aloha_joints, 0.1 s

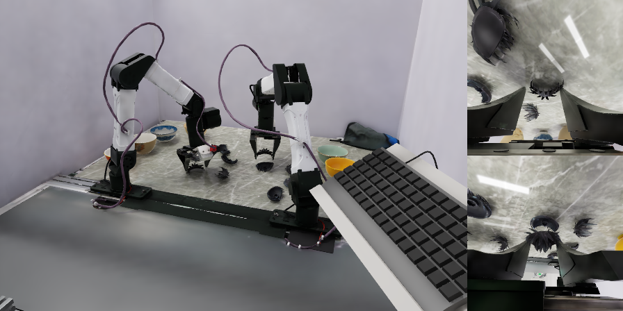R joints 31 123 100 -67 1 17, 323 -101 65, 1 0 -100, 24 -97 1, 60. L joints -38 98 57 -49 11 94, 227 130 24, -12 -16 -98, -75 67 -2, 78. Camera -875 -388 592, 87 30 -40, 32 -95 0
[-0.664, 1.707, 0.987, -0.849, 0.198, 1.642, 0.91, 0.533, 2.149, 1.745, -1.172, 0.009, 0.291, 0.70]

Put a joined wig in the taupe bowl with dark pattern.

[-0.664, 1.710, 0.955, -0.825, 0.200, 1.617, 0.83, 0.534, 2.179, 1.686, -1.090, 0.011, 0.290, 0.63]
